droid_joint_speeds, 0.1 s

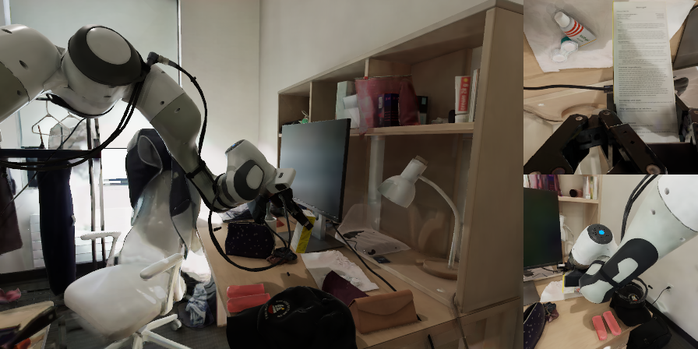R joints 35 48 -30 -99 -2 183 48, 813 116 177, 69 -12 -72, 33 93 17, 52. Camera 243 -501 432, 54 83 -12, 84 -54 1

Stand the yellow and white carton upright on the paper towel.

[0.05, 0.40, -0.26, 0.32, -0.09, 0.29, -0.17, 0.87]
